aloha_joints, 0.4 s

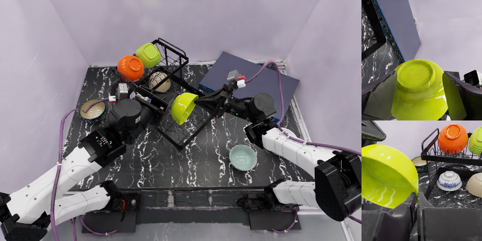R joints 26 75 38 51 -42 19, 282 -24 298, 34 92 18, 94 -32 -14, 4. L joints -47 54 55 -17 -22 -81, 257 76 328, 89 -38 -25, 11 -34 93, 63. Camera -126 25 850, 51 2 -86, 0 -100 -2
[-0.821, 0.946, 0.958, -0.289, -0.390, -1.406, 0.69, 0.460, 1.305, 0.662, 0.898, -0.731, 0.334, 0.04]

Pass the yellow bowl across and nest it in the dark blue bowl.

[-1.084, 1.041, 1.173, -0.779, -0.845, -1.440, 0.33, 0.574, 1.278, 0.934, 0.133, -0.402, 0.101, 0.00]
